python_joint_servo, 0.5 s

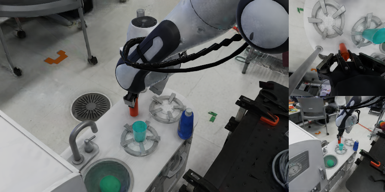R joints -6 80 -1 -70 9 156 -33, 705 -77 69, 11 4 -99, -33 94 0, 33. Camera 257 404 814, 43 -52 -74, -77 -64 0
arm.servo_j([-0.099, 1.388, -0.024, -1.215, 0.155, 2.716, -0.575])
arm.gripper.move(0.033)

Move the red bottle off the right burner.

arm.servo_j([-0.101, 1.391, -0.021, -1.216, 0.156, 2.730, -0.577])
arm.gripper.move(0.000)
